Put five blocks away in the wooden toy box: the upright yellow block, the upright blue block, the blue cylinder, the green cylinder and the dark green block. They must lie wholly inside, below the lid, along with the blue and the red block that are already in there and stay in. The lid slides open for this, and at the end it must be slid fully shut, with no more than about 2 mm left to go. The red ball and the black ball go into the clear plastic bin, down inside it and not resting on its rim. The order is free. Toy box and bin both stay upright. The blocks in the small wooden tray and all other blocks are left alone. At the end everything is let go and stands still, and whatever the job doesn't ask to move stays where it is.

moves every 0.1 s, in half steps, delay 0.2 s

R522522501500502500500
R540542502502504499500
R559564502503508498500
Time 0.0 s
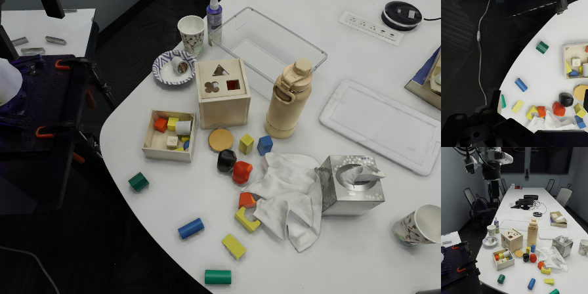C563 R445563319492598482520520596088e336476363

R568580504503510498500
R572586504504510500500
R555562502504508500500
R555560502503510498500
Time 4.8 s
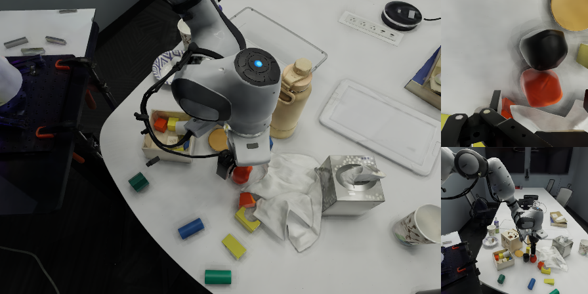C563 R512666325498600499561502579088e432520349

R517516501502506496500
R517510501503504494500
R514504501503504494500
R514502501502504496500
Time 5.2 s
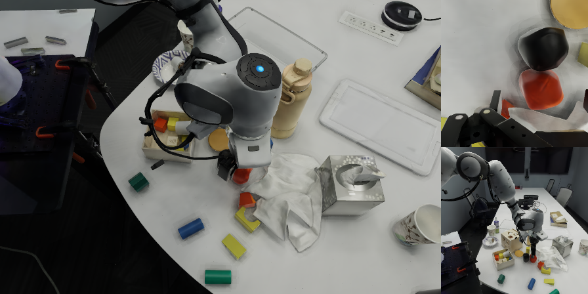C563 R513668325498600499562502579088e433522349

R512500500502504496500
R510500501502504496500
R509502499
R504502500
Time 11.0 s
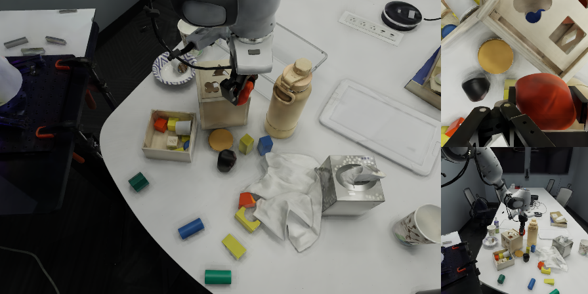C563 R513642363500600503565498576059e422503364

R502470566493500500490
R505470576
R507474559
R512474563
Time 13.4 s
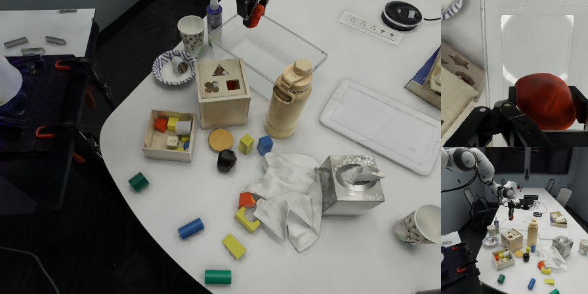C563 R523637424499600503567499574059e426513388

R531522517494500497490
R529520518494500497490
R526518517494500497490
R526518517494500497490
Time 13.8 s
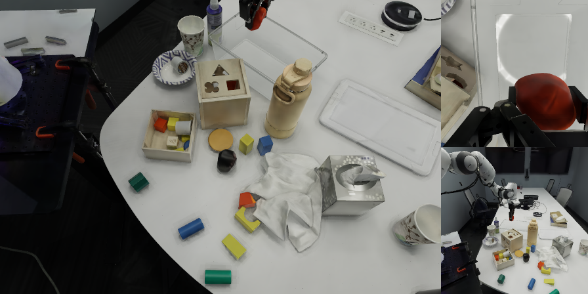C563 R525641425498600503567499574059e427517389

R524514514494498497490
R523508512494498497490
R521504508494498497490
R520502507494500497490
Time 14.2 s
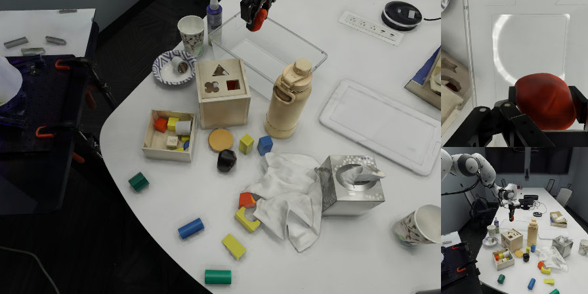C563 R526643427498600503568499574059e428520389

R519502505494500497490
R517502506494500497490
R515502505494500497490
R511504503
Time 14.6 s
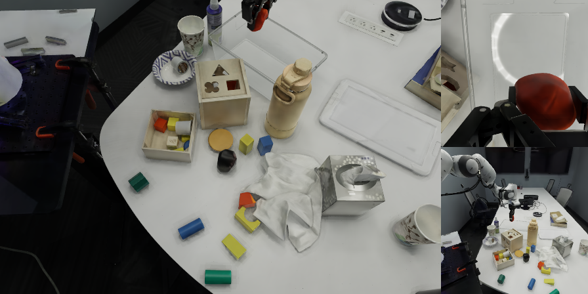C563 R527643427499600502567499574059e429521390

R507502500
R504502495
R503500494
R501498495
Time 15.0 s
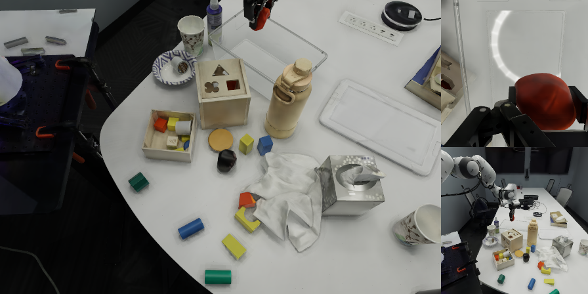C563 R528644428500600500567500574059e429522391

R499498498
hold
R497498502
hold
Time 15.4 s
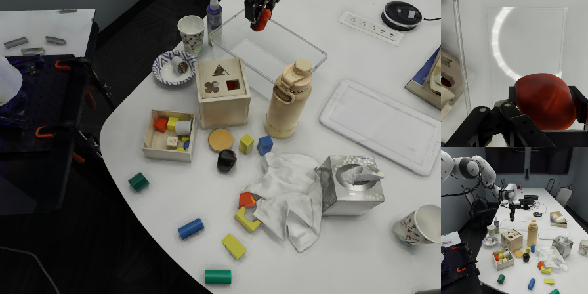C563 R529644428500600499568501574059e429523391

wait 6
R503524501
R508548502
R508578502
R512598505
R517596506
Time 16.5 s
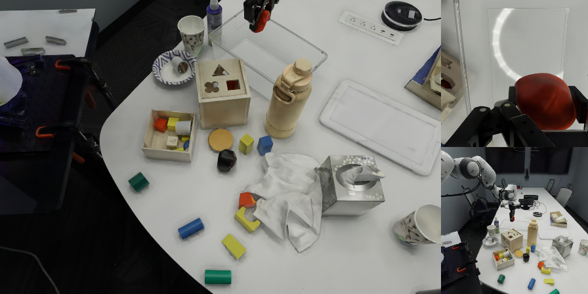C563 R528646428499600499567502574059e430524391

R523600507504500495490
R524600509505500492490
R527590510505500492490
R527584510505500492490
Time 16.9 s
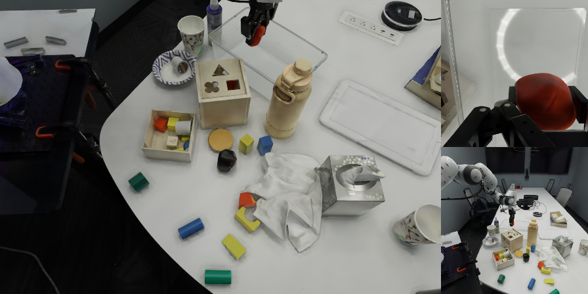C563 R526659427497600498567504574059e432532392

R527574510506500494490
R527564510506500494490
R526550508506500494490
R524542509505500492490
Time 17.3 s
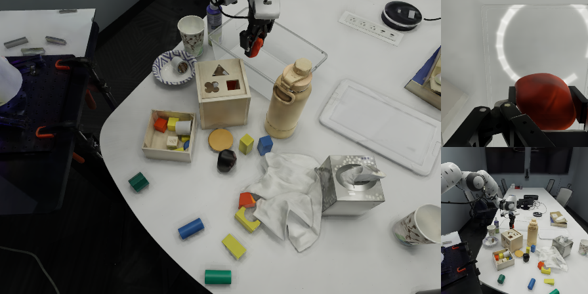C563 R526670427497600497567504574059e434541393

R523538507507500491490
R523534507506500494490
R520532507506500494490
R520532507506500494490
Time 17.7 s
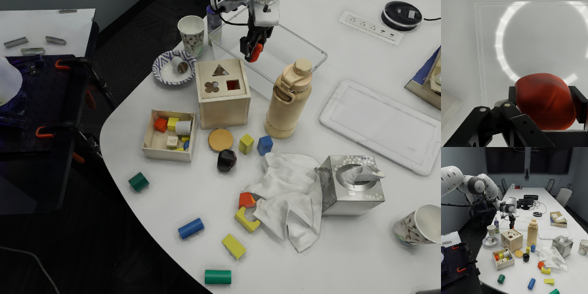C563 R527675427497600497567504574059e435546393

R514524504506500494490
R507518500506500494490
R507514500506502494490
R508510502506502494490
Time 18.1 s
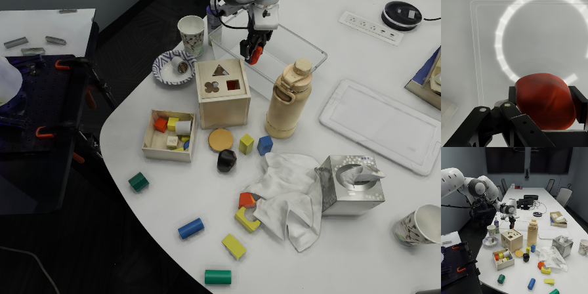C563 R527678428497600497567504574059e435549394

R507510500506502494514
R507510500506502494514
R507510500504500495514
R503508501505500497507
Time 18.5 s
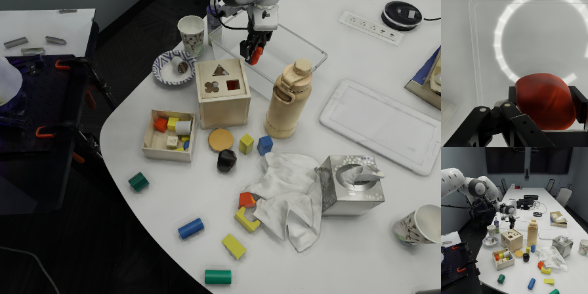C563 R528679428498600498567503574062e435549394

R501506502
R500504504
R499502505
R499500505
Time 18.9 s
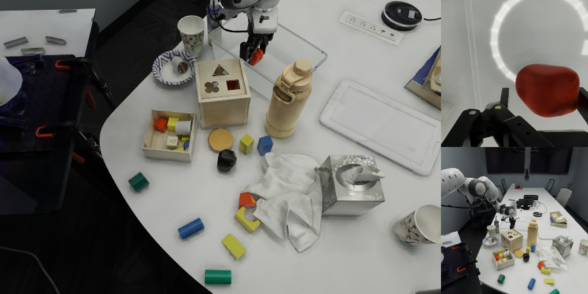C563 R528680427500600499567501574073e435549393

R499500505
hold
hold
hold
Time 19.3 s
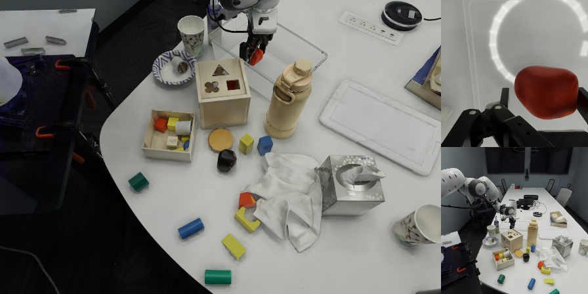C563 R528680428500600500567500574073e435549393

hold
hold
hold
hold
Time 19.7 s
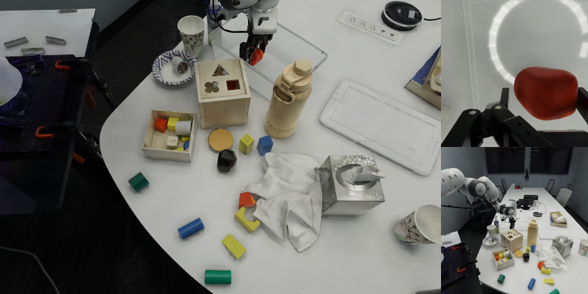C563 R528680428500600500567500574073e435549393

R494466497
R487434494
R484390493498498501500
R482352490499494503500
R474336469498478504500
R462336443497464506500
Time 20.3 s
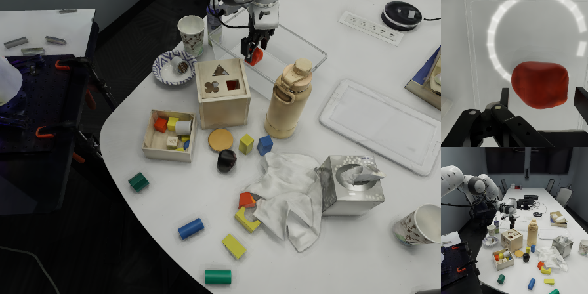C563 R529673428502600501566498575073e435543392

R455364415495454508500
R451390394495450508500
R447422387492450507504
R446444388492450507500
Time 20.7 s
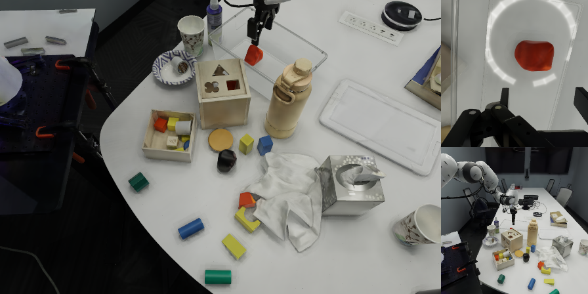C563 R530652423503600503553496585073e432526388

R449460414494460506500
R451468417493460504500
R455470415494456501500
R464474431496464500500
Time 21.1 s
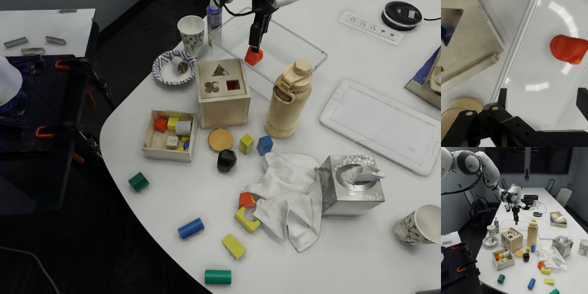C563 R526644408500600502532498595077e429516379

R465474425496462500500
R466476415495458499500
R472480433496466498500
R470482425496462498505
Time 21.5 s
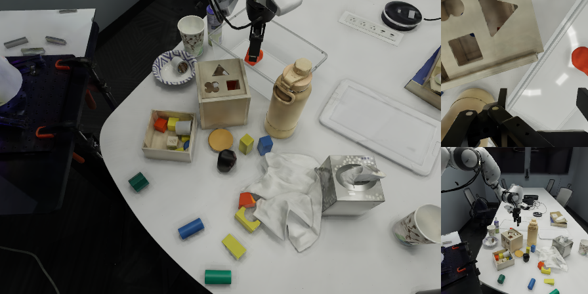C563 R523643398499600502512498599077e427511374

R468482419496456498505
R474484436495466499500
R473484427496464498500
R472486421496458498500
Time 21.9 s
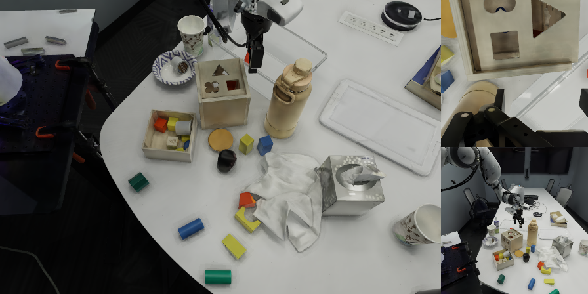C563 R520642388499600502493498600082e426507368

R469490409496450498500
R467492397496448498500
R466496395496448498500
R467500397496446498500
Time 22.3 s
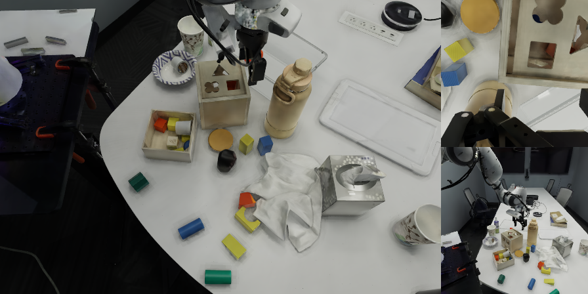C563 R517642377499600502471498596082e424505362

R473496427495462499500
R474500432495462499504
R474504429496458498500
R478502443496466498500
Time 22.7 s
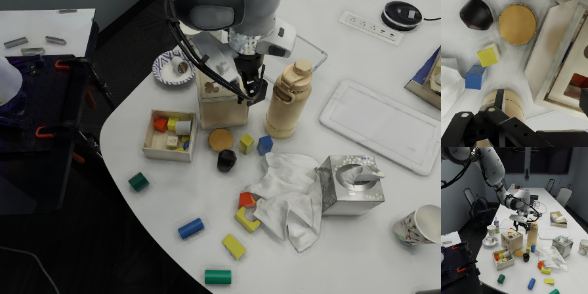C563 R513644363499600502450498586082e423504354

R477510430496464498500
R478516423496460498500
R482516434496466498500
R482528430496466498500
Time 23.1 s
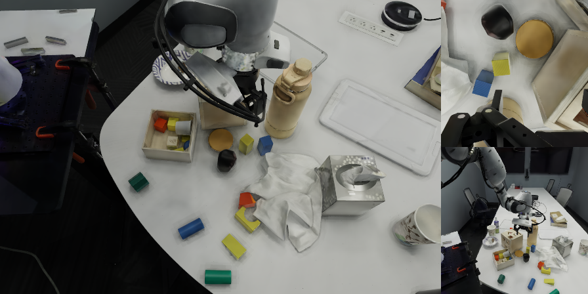C563 R511646354499600502434498575086e422504350

R483540429496462498500
R487544438496464498500
R491560442497466499500
R497566448499468498500
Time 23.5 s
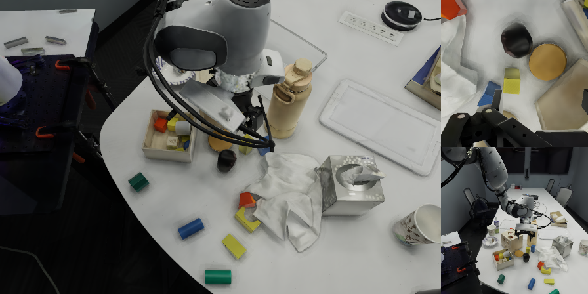C563 R507649344499600501421499562086e422505344

R503566454499470498500
R510558462498474497500
R512552470496480498500
R511544479496484498500
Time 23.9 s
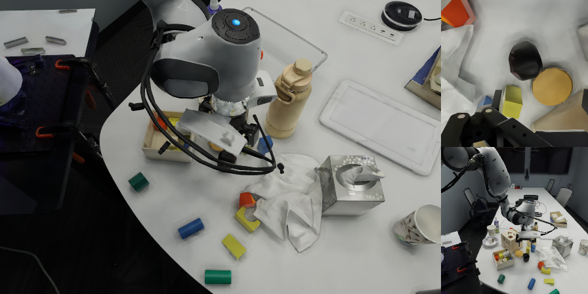C563 R505658337499600501413498549086e423510339

R511538484496488498500
R510532485496490498500
R509528483496490498500
R508526482496492498500
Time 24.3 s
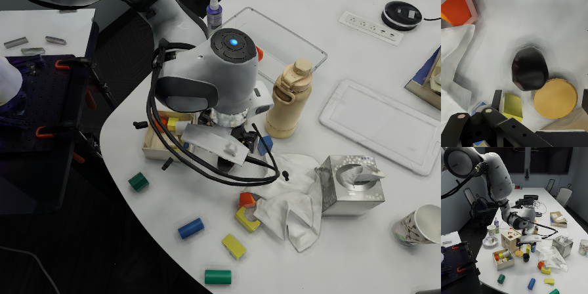C563 R504664336499600502409498542086e426514337

R507524480496492498500
R507524480495494499500
R507522480495494499500
R509516481495496499500
